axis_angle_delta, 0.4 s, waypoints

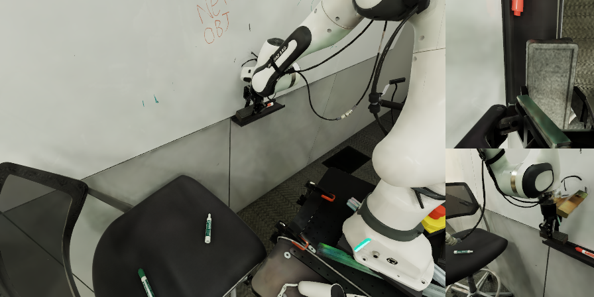R 614 -228 85, 30 -8 -95, -93 20 -31, 49. Camera 93 528 653, 51 -55 -67, -74 -68 0

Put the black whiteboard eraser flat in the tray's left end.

position: 1.3 -0.7 -0.9; rotation: 0.12 -0.86 0.49 2.6; gripper: 0.9
